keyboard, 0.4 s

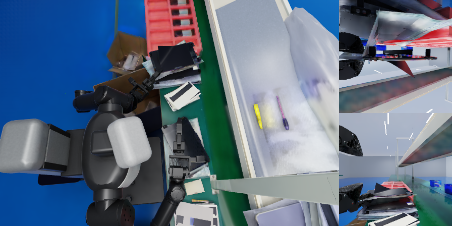R 49 906 310, 3 1 100, 0 100 -1, 54. L -57 1086 739, 64 -5 76, -4 -100 -4, 8. Camera 1214, 0 93 36, 100 0 0

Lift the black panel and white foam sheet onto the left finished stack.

L> d9 f22 s34 x8
